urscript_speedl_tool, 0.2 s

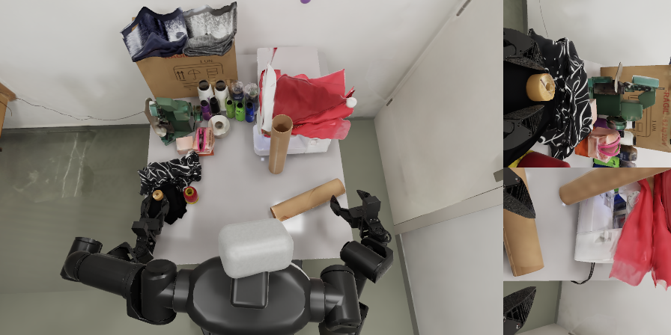R 357 1153 310, -16 58 80, 98 -1 20, 92. L -399 1289 327, 5 25 97, 100 0 -5, 52. Camera 1337, 0 94 33, 100 0 0

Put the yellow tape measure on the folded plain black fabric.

speedl(in_tool([0.000, 0.000, 0.000, 0.00, 0.00, 0.00]), a=5) # right
rq_move(0) # right
speedl(in_tool([0.110, 0.010, -0.034, -0.09, -0.11, 0.04]), a=5) # left
rq_move(109) # left
